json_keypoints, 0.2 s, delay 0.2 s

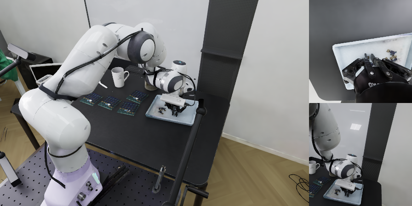R 621 -182 18, -2 1 -100, 6 100 0, 20. Camera -285 -437 862, 71 31 -63, 39 -92 -1
{"arm": {"points": [623.2, -182.7, 138.0, 620.0, -202.0, 17.9, 622.4, -161.9, 18.1]}}

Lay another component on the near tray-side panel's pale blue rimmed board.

{"arm": {"points": [623.4, -183.3, 136.7, 621.3, -202.9, 16.8, 623.7, -164.3, 16.7]}}
